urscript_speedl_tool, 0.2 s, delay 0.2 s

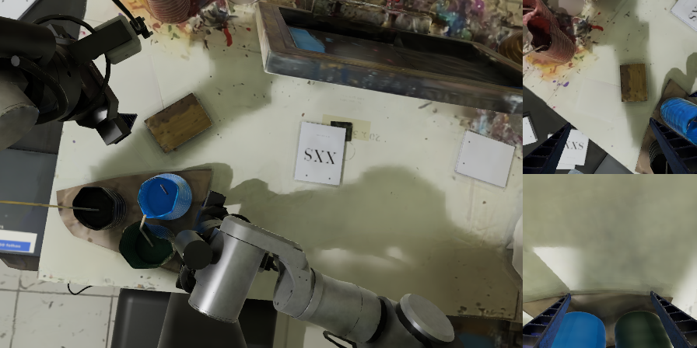R -2 858 -79, -9 99 4, -33 0 -94, 103. L -121 687 154, 34 91 22, 54 0 -84, 101. Camera 873, 14 99 4, 99 -14 0

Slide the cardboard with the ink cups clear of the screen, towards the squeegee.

speedl(in_tool([-0.014, 0.005, 0.001, 0.00, 0.01, 0.06]), a=5) # right
rq_move(0) # right
speedl(in_tool([0.000, 0.000, 0.000, 0.00, 0.00, 0.00]), a=5) # left
rq_move(3) # left
